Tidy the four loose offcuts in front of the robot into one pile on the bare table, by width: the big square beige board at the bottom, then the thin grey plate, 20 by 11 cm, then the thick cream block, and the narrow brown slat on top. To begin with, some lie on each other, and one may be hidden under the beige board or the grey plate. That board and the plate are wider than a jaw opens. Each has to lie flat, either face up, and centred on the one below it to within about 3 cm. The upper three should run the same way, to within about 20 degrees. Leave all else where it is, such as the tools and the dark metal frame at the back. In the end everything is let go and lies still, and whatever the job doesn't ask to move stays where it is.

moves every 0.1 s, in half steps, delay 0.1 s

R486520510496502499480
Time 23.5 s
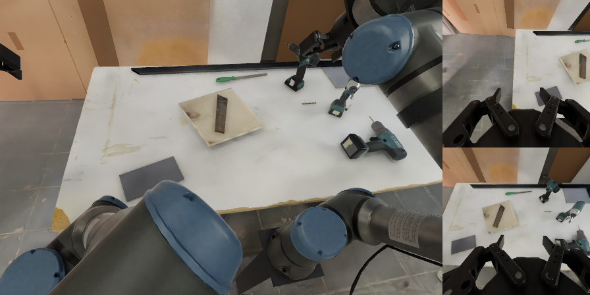C553 R572581387491586551598500518087 L389587354491589545598499521088

R475540520492504500480
R451578539485506500481
R438598551481508499500
R425616559477510498500
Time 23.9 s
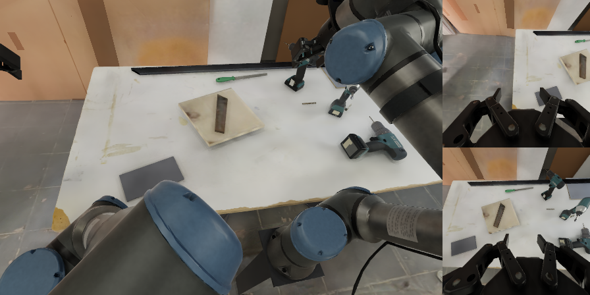C553 R567589391492588546599501515067 L389587354491589545598499521088

R425616559477510498500
R425616557477510500500
R424616560477510500500
R424616560477510498500
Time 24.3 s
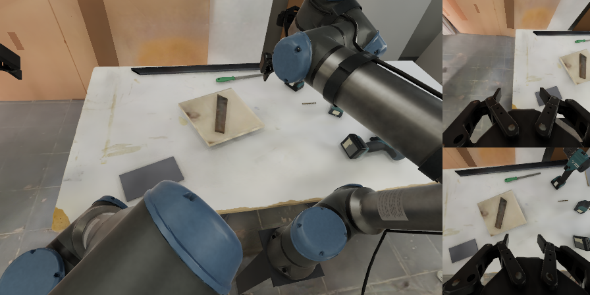C553 R554610402495594533600502509068 L389587354491589545598499521088

R424616560477510498500
R425614559477510498500
R425614559477510500500
R424614560477510500500
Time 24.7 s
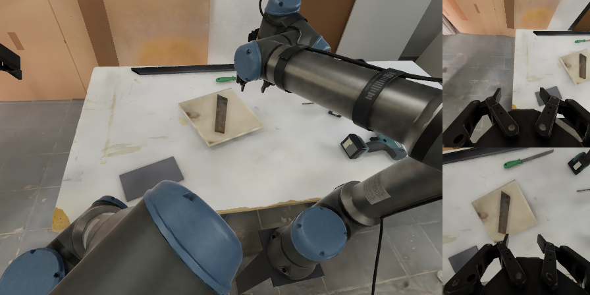C553 R540631413498598519600502502068 L389587354491589545598499521088

R424616560477510500500
R425614557479510498500
R429612556479510498500
R442596544485506500500
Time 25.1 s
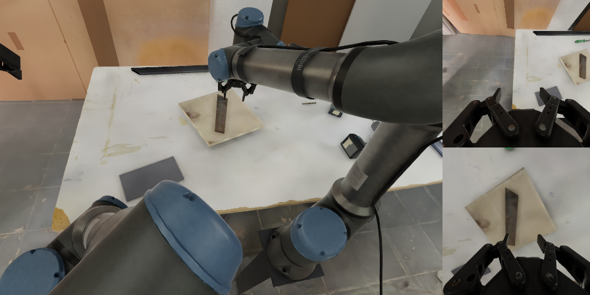C553 R527652423499600505600501495068 L389587354491589545598499521088

R456582536492504500500
R471562523
R473552520
R485530513
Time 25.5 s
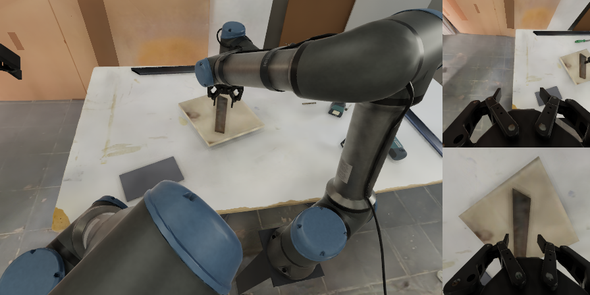C553 R519666429499600500600501493068 L389587354491589545598499521088

R493512506
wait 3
R504506499
R507512496
R507518496
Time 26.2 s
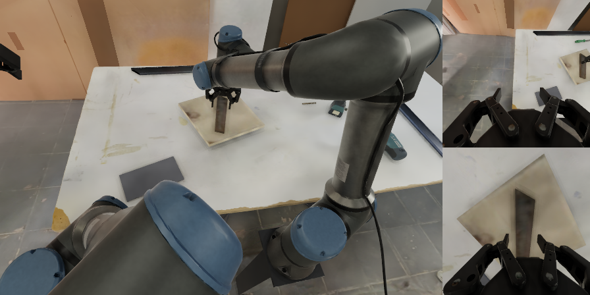C553 R518669430499600500600501493068 L389587354491589545598499521088

R506520498
R502522501
R502524499
R500522500
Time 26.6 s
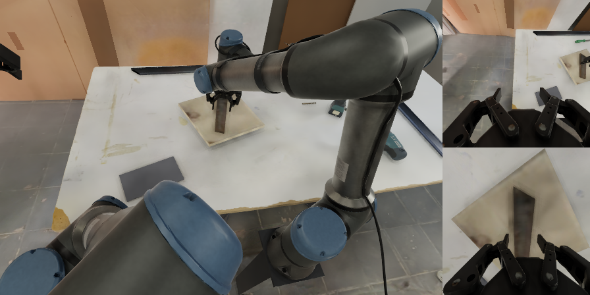C553 R519672430499600501600501493068 L389587354491589545598499521088

R502520499
R500514500500502500460
R502508499500502500460
R500504500500502500460
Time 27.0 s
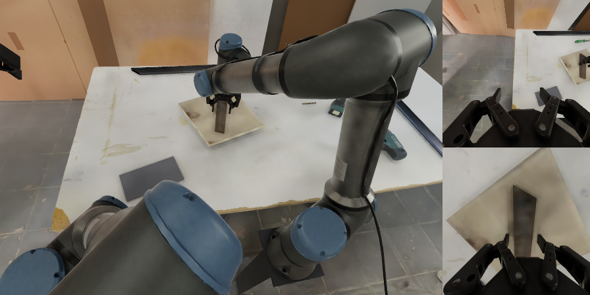C553 R519675430499600501600501492059 L389587354491589545598499521088

R502502499498500501460
R502502499498500501460
R501502498498500501460
R500478494499500498460
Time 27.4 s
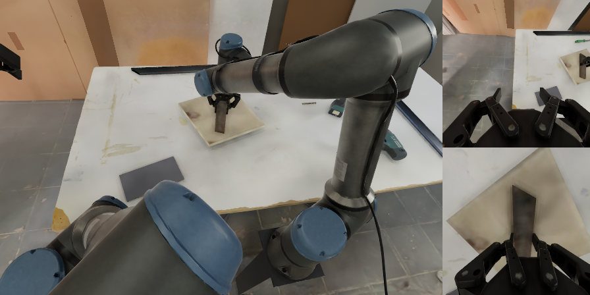C553 R519675430499600500600501492045 L389587354491589545598499521088

R501452489
R504446451500524500490
R508458419502548501490
R511480388500568500490
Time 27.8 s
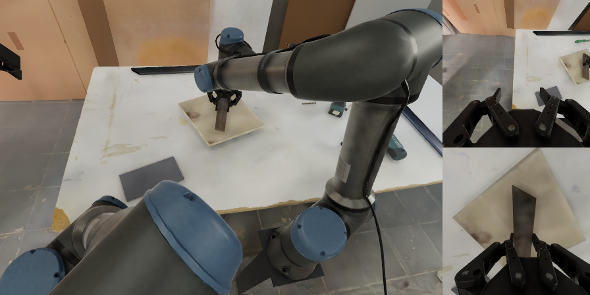C553 R520669425500600500599500484045 L389587354491589545598499521088

R511486388500568500490
R513498380500568500490
R513502373502566499490
R514506369502566499490
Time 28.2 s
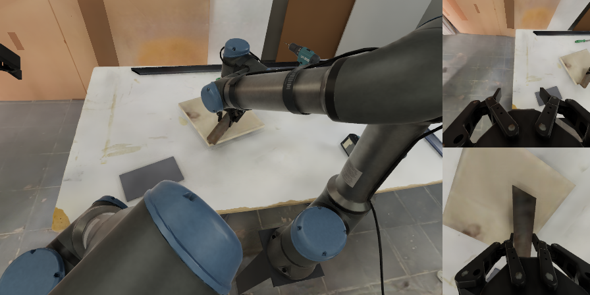C553 R522667403500600500583500445045 L389587354491589545598499521088

R515508371500564500490
R514516383501562502490
R512522397501560502490
R507538425501538502490
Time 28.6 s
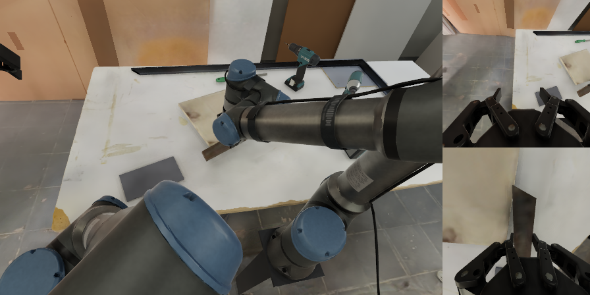C553 R525670381500600500555500416045 L389587354491589545598499521088

R505550446500516500490
R502554472
R501548481
R500528492
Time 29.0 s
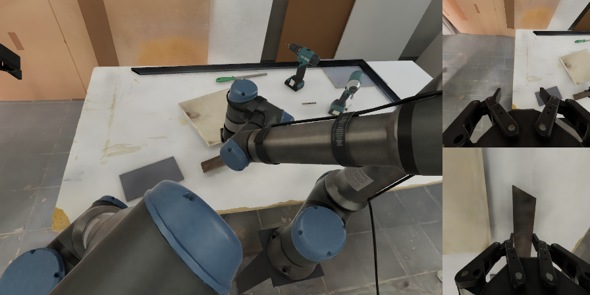C553 R526678372500600500545500411045 L389587354491589545598499521088

R499512496
hold
hold
R500508500 L515510510499498498500
R500516500 L533522520497498497500
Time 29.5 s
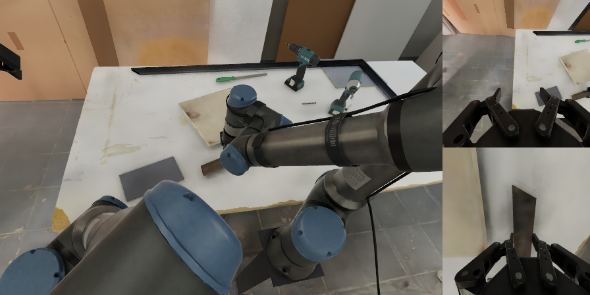C553 R526681371500600500545500411045 L389587354491589545598499521088

R500524500 L561544537494496493500
R500524500 L578556546491494492500
R500518500 L593566556490492488500
R500512500 L598568559490492488500
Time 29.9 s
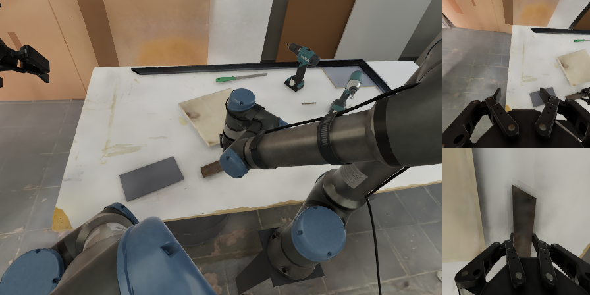C553 R526684371500600500545500411045 L400594360493591542597496524088

R500504500500500500523 L599570561490492488500
R500502500500500500523 L601570560490492488500
R500500500500500500524 L601570560490492488500
R500500500500500500517 L601570560490492488500
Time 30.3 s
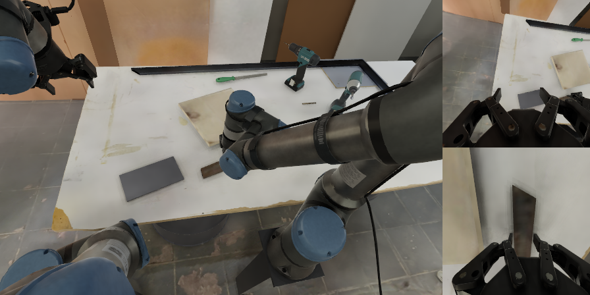C553 R526685371500600500545500411057 L418607371498593536595490529088

R501474504500498500524 L601570560490492488500
R502450508501494502520 L599570561490492488500
R505418530502470506520 L599568561490492488500
R507408546503448510511 L599568563491492490500
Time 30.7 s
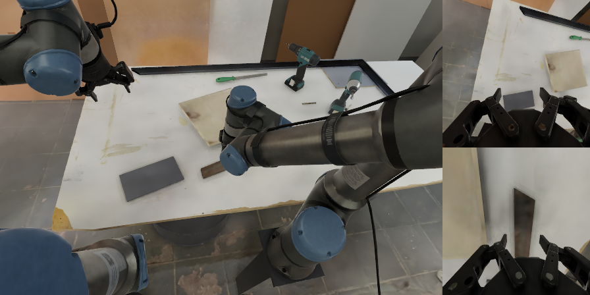C553 R526680372500600500548500412082 L436619382504595530593485534088

R509408568504430513500 L601568562491492490500
R512420576504428513500 L601568562491492490500
R515446596504426513500 L601568560490492488500
R519464609506426513500 L601568560490492488500
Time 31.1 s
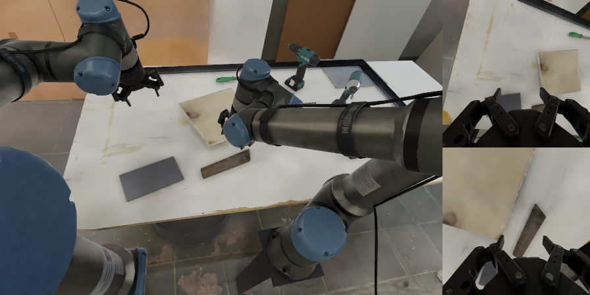C553 R528665384492600500579506438087 L454632393508596525590482540088

R520486621504426513500 L601568562490494488500
R521494623504426513500 L601568562490494488500
R522502625503426512500 L601570562490492488500
R524500624504426513500 L601570560490492488500
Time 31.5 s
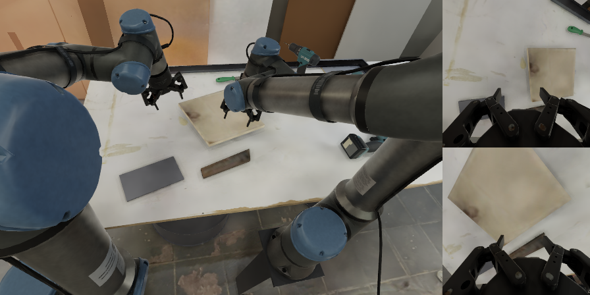C553 R532662405485599497597515481087 L472644404515597520586478545088

R522500625504426513500 L593570556491492490500
R522500625504426513500 L586572552493494490500
R520512613503430512500 L568568541494494493500
R520520605503434512500 L553566532496496495500
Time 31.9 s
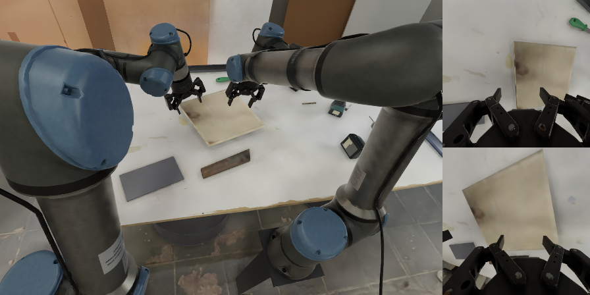C553 R536662428479597492594522527087 L488657414520597515583475550088

R515536579502458508500 L536560523
R513542565501478504500 L528562519
R508548541 L523552514
R506546534 L518548511
